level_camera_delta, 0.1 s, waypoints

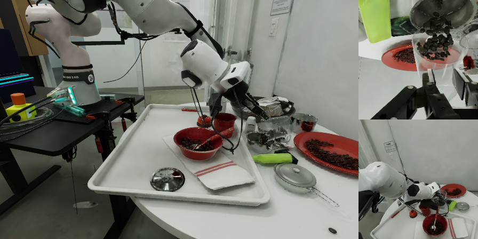R 291 230 559, 78 62 -8, 12 -1 99, 26. Camera 362, 0 41 91, 100 0 0

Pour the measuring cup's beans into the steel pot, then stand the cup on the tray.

R494489506497500485474
